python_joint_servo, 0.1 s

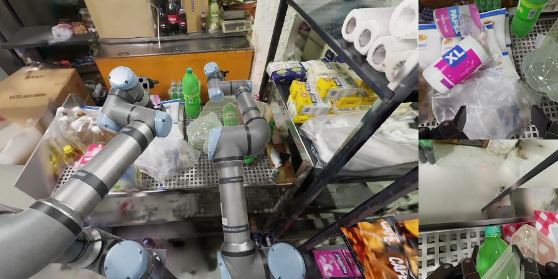R joints 96 -28 35 -115 -110 2, 930 -107 116, 34 -31 -89, -4 -95 32, 49. L joints 72 -100 108 -123 -82 -17, 544 250 323, 42 0 -91, 0 -100 0, 87. Camera -120 -25 940, 65 2 -76, 1 -100 -2
right.servo_j([1.684, -0.490, 0.608, -2.011, -1.925, 0.029])
right.gripper.move(0.049)
left.servo_j([1.254, -1.737, 1.890, -2.140, -1.435, -0.297])
left.gripper.move(0.087)

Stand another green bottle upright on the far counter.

right.servo_j([1.680, -0.487, 0.622, -2.036, -1.925, -0.024])
left.gripper.move(0.088)
